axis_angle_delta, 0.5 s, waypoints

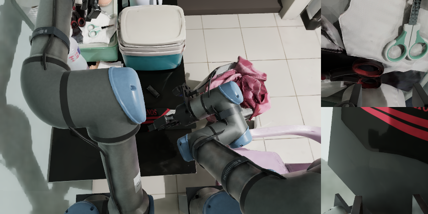R 292 -21 120, -15 78 -61, 22 -58 -79, 50. L 721 218 230, -9 45 -89, -95 -30 -5, 50. Camera 67 -6 975, 34 -4 -94, -6 -100 2

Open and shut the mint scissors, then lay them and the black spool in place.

done
